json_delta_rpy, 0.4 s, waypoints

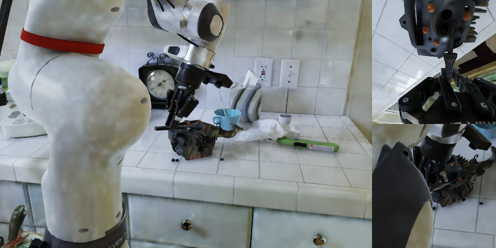R 452 33 117, -35 27 -90, -66 -75 3, 21. Camera -369 -282 429, 89 30 -34, 32 -95 0

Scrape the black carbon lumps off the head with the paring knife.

{"arm": {"position": {"x": 1.0, "y": 4.8, "z": 3.5}, "rotation": {"roll": 1.7, "pitch": -0.3, "yaw": -0.4}, "grip": 0.00}}
